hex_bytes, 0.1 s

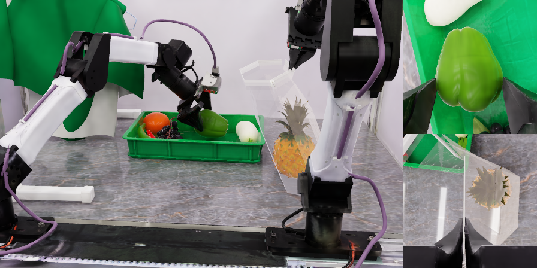R 199 204 998, -14 71 69, 98 18 2, 1. L 11 412 1257, 73 68 10, -31 45 -84, 72. Camera 489, 0 35 94, 100 0 0

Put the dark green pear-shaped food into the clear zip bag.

800800800800800800FFF8157F17F98027FA8069D7
